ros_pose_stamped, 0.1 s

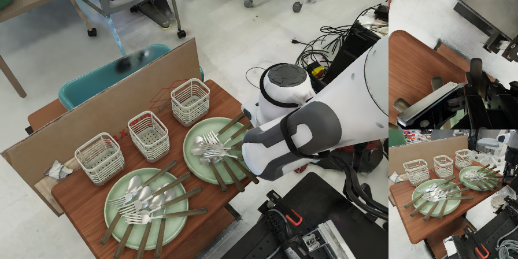R 421 -152 43, -7 -5 -100, -61 79 0, 14. Camera 236 252 822, 42 -35 -84, -64 -77 0
pose: {position: {x: 0.4208, y: -0.1516, z: 0.0431}, orientation: {x: 0.322, y: -0.946, z: 0.013, w: 0.042}}
gripper: {position: 0.0136}

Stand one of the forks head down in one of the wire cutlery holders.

pose: {position: {x: 0.4186, y: -0.1545, z: 0.0828}, orientation: {x: 0.332, y: -0.942, z: 0.016, w: 0.046}}
gripper: {position: 0.0002}
